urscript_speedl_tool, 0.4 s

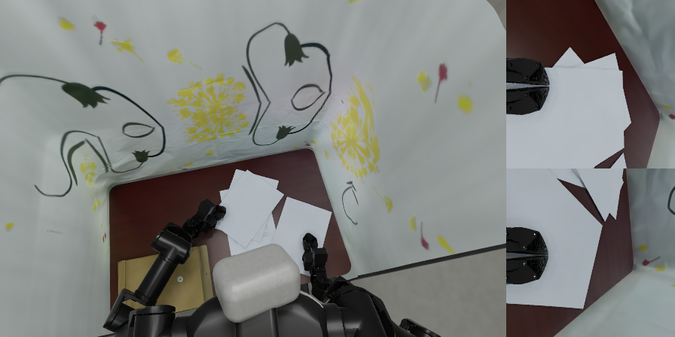R 222 1289 258, -2 53 85, 100 0 3, 0. L -147 1285 376, 46 68 57, 77 1 -63, 0. Camera 1301, -1 91 41, 100 1 0

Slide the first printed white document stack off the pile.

speedl(in_tool([-0.086, 0.056, -0.127, 0.27, -0.01, -0.18]), a=5) # right
rq_move(255) # right
speedl(in_tool([-0.057, 0.013, -0.059, 0.17, 0.01, -0.15]), a=5) # left
rq_move(255) # left
